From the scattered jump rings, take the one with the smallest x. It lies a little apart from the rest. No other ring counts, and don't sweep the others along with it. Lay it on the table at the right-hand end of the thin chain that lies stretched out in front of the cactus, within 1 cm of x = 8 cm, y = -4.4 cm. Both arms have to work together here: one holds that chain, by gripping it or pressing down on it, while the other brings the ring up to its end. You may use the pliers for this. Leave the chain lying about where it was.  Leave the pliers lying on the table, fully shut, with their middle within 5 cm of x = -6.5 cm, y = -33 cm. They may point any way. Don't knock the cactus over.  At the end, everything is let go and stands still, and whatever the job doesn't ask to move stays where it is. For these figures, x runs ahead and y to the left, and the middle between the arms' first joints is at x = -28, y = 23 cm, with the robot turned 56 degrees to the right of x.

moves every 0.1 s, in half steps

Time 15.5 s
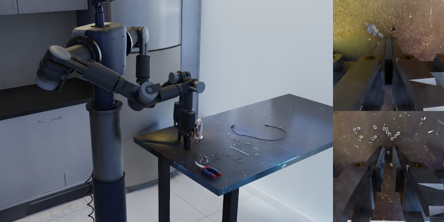C520 R527717708500600501559501420007e472633647 L517717735490599498599510511000e476678779

hold
hold
hold
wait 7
R500488500
R500476500
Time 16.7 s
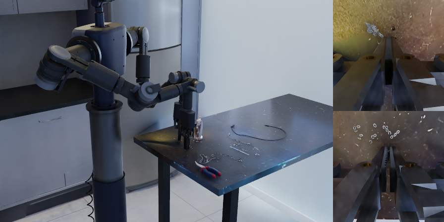C520 R527717707500600501559501420003e472633647 L517717735490599498599510511000e476678779

R510476523510488487500
R520482543521476476500
R521496548527472470500 L499502502
R523502552530472467500
R512512537521480478500
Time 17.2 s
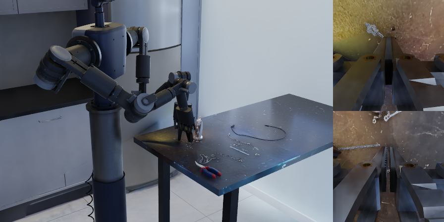C520 R532712720521595524575500434003e468642635 L517717735490599498599510511000e476678779

R504524515509490492500
R502518507
R501512506 L500500500
R500506503
hold
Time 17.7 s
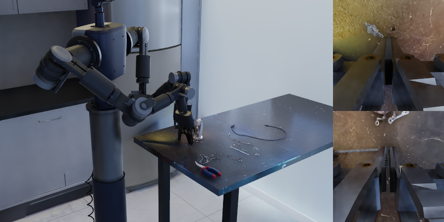C520 R533716721522594527577500436003e466645633 L517717735490599498599510511000e476678779

hold
hold
hold
L500498500
hold
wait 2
